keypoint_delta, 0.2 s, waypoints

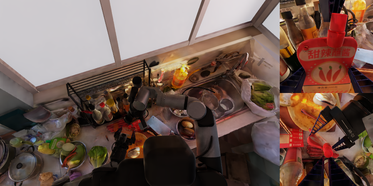R -80 957 275, -25 93 -27, -77 -36 -53, 10. L -97 1050 272, 27 22 94, 95 9 -30, 80. Camera 1202, -1 89 46, 100 2 0

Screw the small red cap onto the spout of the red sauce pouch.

R502502499521509514481491487 L500500500463496511539503488
